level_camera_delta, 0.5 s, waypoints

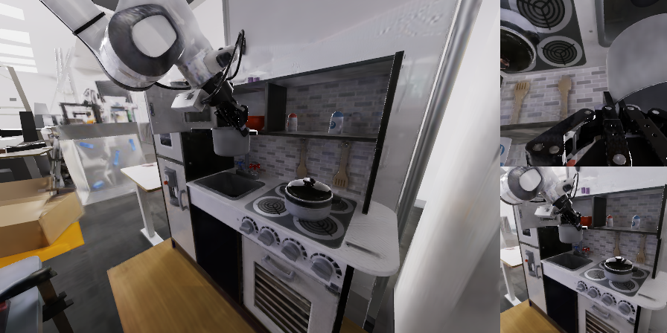R -21 38 491, 46 77 44, -66 -3 75, 6. Camera 324, 0 29 96, 100 1 0

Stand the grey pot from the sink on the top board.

R497311469496492500494
